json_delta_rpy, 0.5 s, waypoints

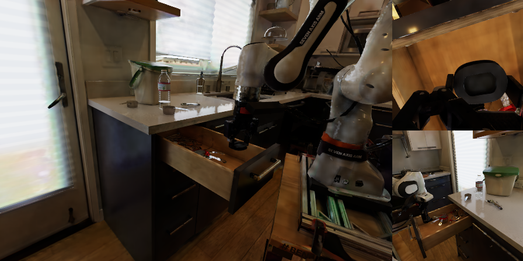R 311 93 -34, -2 -2 -100, 54 84 -2, 63. Camera 155 746 231, 44 -84 -32, -87 -48 7

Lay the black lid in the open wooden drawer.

{"arm": {"position": {"x": -12.4, "y": 0.0, "z": -92.7}, "rotation": {"roll": 0.6, "pitch": -1.3, "yaw": 3.3}, "grip": 0.29}}
